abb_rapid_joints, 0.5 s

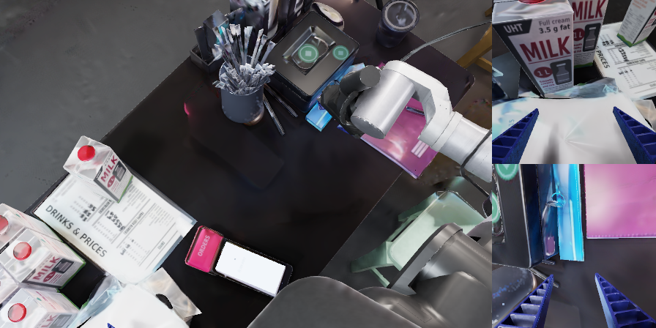R joints 8 -58 -7 -108 -46 70 9, 315 -482 91, 33 -20 -92, -94 -5 -33, 58. L joints 25 11 -6 -133 14 47 94, 343 214 112, 79 -14 -59, -15 -99 3, 103. Camera 156 -31 1038, 22 -23 -95, -73 -69 0
T_ROB_R: MoveAbsJ [7.9,-57.5,-7.3,-108.2,-46.0,69.6,9.4], vmax, fine, tool0;
T_ROB_R: g_MoveTo 58.1;
T_ROB_L: MoveAbsJ [24.5,11.0,-5.7,-132.5,13.9,46.7,94.4], vmax, fine, tool0;
T_ROB_L: g_MoveTo 103.4;

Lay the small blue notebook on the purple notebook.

T_ROB_R: MoveAbsJ [-25.7,-54.5,12.8,-76.8,-49.6,85.3,0.0], vmax, fine, tool0;
T_ROB_R: g_MoveTo 58.4;
